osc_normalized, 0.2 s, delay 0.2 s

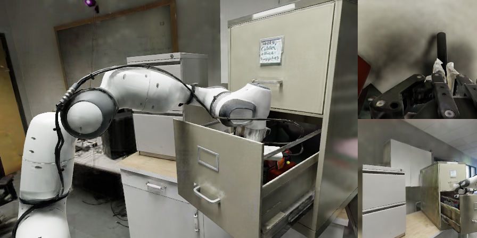R 501 -356 195, 4 18 -98, -48 86 14, 14. Camera -171 -562 602, 80 54 -24, 55 -83 -6

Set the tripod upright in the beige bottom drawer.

[-0.001, -0.005, -0.003, 0.020, -0.008, 0.000, 1.00]
